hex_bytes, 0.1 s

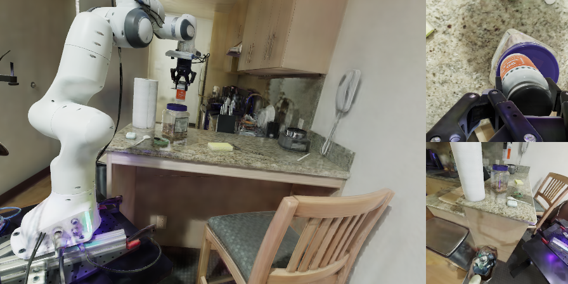R -157 88 1196, -1 100 -1, -96 0 30, 51. Camera 358, 4 29 96, 99 -14 0

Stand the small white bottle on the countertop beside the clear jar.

84777B8007FE7FE82CE21
